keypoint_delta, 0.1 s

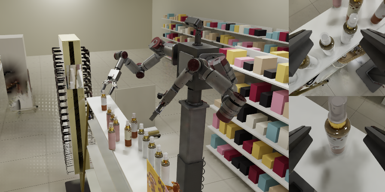R -293 715 2022, -38 71 -59, -84 0 54, 67. L 46 608 1357, -54 83 15, 27 0 96, 59. Camera 848, 0 34 94, 100 0 0

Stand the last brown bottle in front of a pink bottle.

R495510491496500504503500499 L500500500501500504499500496
